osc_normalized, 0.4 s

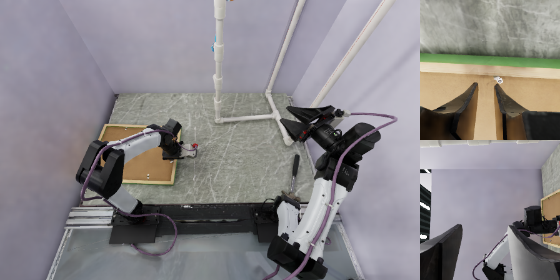R 230 -256 422, 86 50 -1, -1 0 -100, 52. L 268 170 45, 6 -22 -97, -100 5 -8, 19. Camera -123 6 855, 52 -3 -86, -2 -100 2

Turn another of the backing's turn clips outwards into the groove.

[0.000, 0.000, 0.000, 0.000, 0.000, 0.000, -0.19, -0.033, 0.012, -0.027, 0.021, 0.016, 0.002, 0.57]
